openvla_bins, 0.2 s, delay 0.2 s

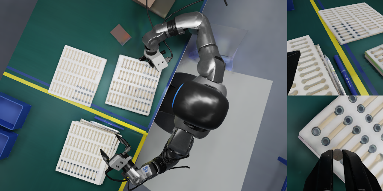R 46 -138 1048, 13 47 87, -85 51 -15, 8. L -136 196 924, -66 -69 31, 72 -70 -4, 82. Camera 1099, 0 -3 -100

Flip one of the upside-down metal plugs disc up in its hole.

127 131 119 104 119 140 10 136 112 128 137 148 148 57
